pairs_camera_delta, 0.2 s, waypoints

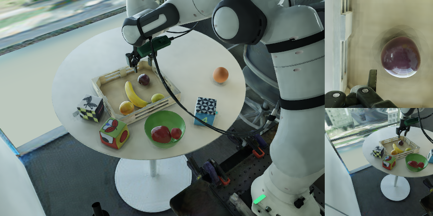R -87 -179 1164, 0 65 76, -81 44 -38, 71. Camera 879, 0 -64 -76

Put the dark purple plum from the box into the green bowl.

position x=+2 y=+9 z=+11 rotation rx=+0.1 ry=+0.2 rz=+0.1 grip=+1
